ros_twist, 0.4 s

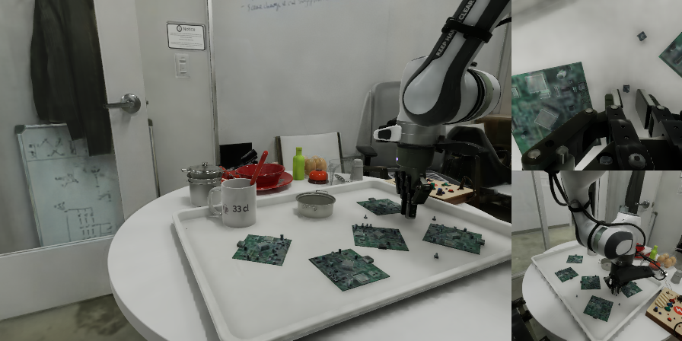R 532 -142 25, 0 0 -100, -88 48 0, 18. Camera 129 497 305, 84 -47 -25, -49 -87 -2

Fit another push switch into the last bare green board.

twist: {linear: {x: 0.003, y: 0.000, z: 0.000}, angular: {x: -0.01, y: -0.01, z: 0.00}}
gripper: {position: 0.000}
